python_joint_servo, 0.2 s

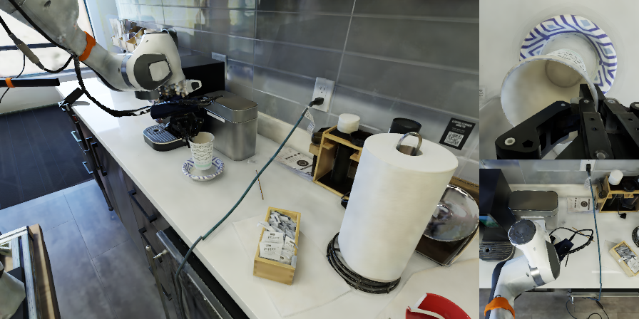R joints 9 9 5 -122 -12 140 -34, 585 125 128, 16 -8 -98, -82 55 -18, 7. Camera 260 -571 539, 52 67 -53, 80 -61 1
arm.servo_j([0.156, 0.164, 0.089, -2.137, -0.216, 2.436, -0.592])
arm.gripper.move(0.007)

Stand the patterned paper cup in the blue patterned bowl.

arm.servo_j([0.172, 0.208, 0.077, -2.125, -0.246, 2.459, -0.516])
